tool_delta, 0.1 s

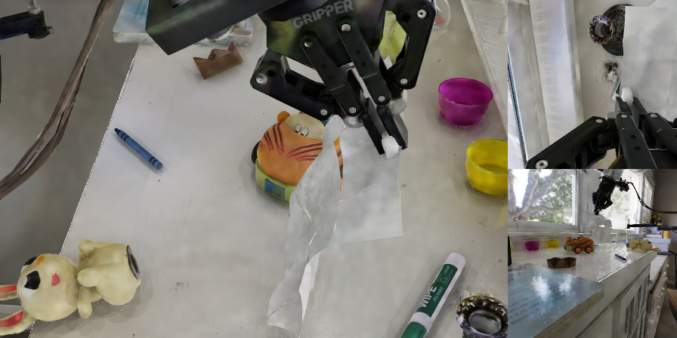R 92 303 422, 49 86 -11, -85 50 13, 9. Camera 487, 0 62 78, 100 0 0

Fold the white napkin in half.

R500495497499499501492
